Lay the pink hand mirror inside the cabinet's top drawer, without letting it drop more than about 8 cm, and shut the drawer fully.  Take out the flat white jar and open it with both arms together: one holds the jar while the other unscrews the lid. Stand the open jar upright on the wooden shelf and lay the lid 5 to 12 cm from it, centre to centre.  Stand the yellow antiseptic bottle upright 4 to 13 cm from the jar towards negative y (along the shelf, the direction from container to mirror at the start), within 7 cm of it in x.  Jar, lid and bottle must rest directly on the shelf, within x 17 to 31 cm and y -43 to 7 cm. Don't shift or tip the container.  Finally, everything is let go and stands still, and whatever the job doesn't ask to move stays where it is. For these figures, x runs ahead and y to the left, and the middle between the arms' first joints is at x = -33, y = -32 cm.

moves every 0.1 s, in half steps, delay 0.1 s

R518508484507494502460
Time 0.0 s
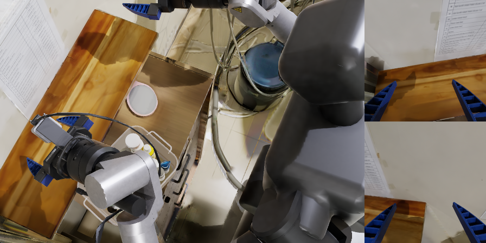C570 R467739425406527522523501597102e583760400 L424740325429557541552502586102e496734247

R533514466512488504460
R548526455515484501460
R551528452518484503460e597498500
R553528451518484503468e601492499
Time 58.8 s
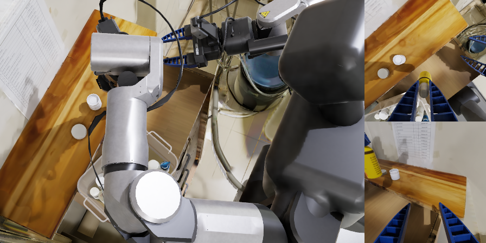C570 R484764393403524491491501600051e612734429 L467740363485595527587499549018e487672280

L457514542499488503490
L451518550500486500490
L455532542500490500490
L463540533500492500490
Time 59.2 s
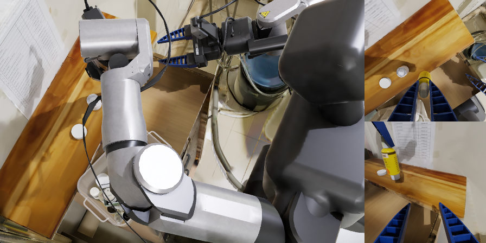C570 R484764393403524491491501600051e612734429 L458743372483595526583500556018e488676292

L469540527498494501490
L480526515
L488526508
L489526504
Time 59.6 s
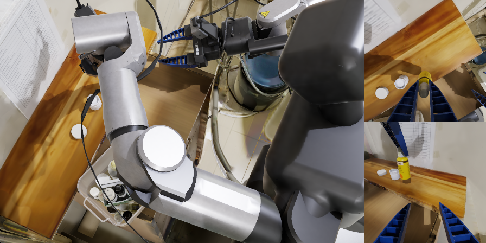C570 R484764393403524491491501600051e612734429 L453749377482595525581500559018e488681299

L492528502
L492524501
L492520501
L494518500
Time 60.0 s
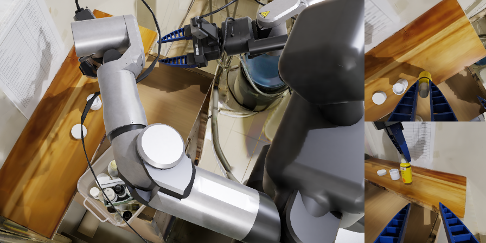C570 R484764393403524491491501600051e612734429 L452754378482595525581500559018e488683301

L494516502
L494516502
L494514502
L496510499500498500525
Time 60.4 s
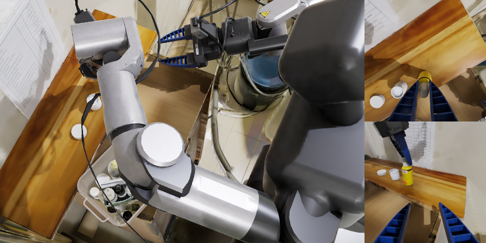C570 R484764393403524491491501600051e612734429 L452757378482595525581500559018e488685301

L496506499500498500525
L496502499501500502520
hold
L497502497
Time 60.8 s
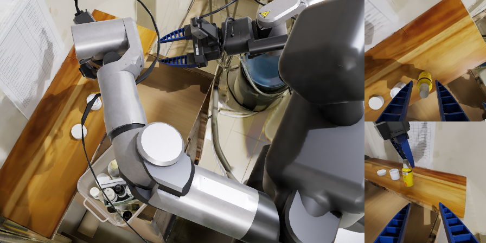C570 R484764393403524491491501600051e612734429 L451757379482595525580500559041e488685302

L497502497
hold
hold
hold
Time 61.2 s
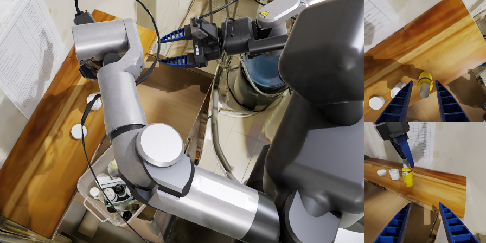C570 R484764393403524491491501600051e612734429 L451757378481595525580500559041e488685301

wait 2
L501488497
L504476494
L510458486
L517446482
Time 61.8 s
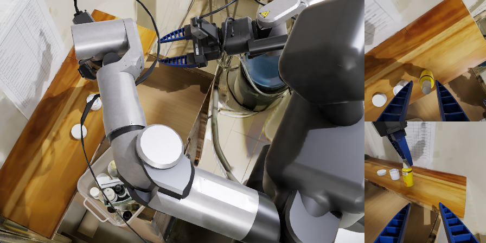C570 R484764393403524491491501600051e612734429 L451756377481595525580501560041e488684300

L522438472
L528436463
L530436456
L530436456
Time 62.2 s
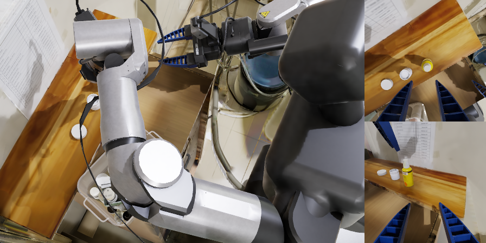C570 R484764393403524491491501600051e612734429 L456743370481595525580500560041e487676292

L520462477
L509486495
L504498501
hold
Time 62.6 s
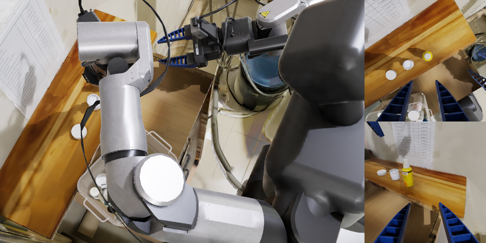C570 R484764393403524491491501600051e612734429 L458737366481595525580500560041e488672286

hold
hold
hold
hold
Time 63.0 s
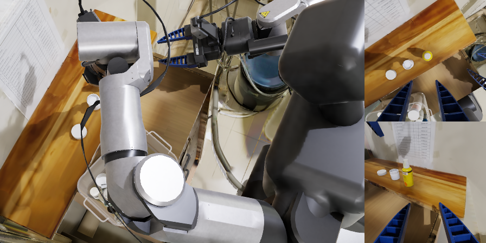C570 R484764393403524491491501600051e612734429 L459737366481595525580500560041e488672286

hold
hold
hold
hold
